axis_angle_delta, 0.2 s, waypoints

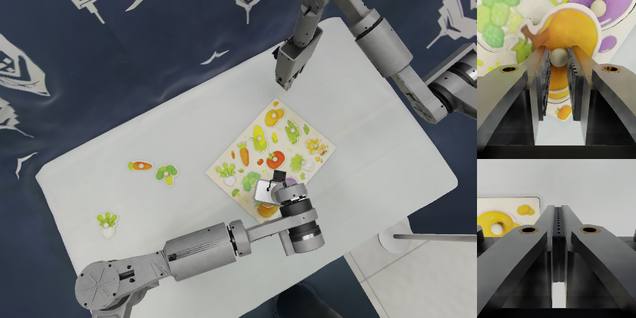R 584 -233 70, 0 1 -100, 32 -95 -1, 0. L 347 -49 57, 7 -6 -100, -66 -76 0, 12. Camera 312 63 838, 20 -11 -97, -49 -87 0

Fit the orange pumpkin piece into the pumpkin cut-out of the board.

right position: -0.1 0.2 0.0; rotation: -0.49 -0.16 -0.85 0.2
left position: -0.2 0.3 -0.3; rotation: 0.48 0.17 0.86 0.1; gripper: 0.8
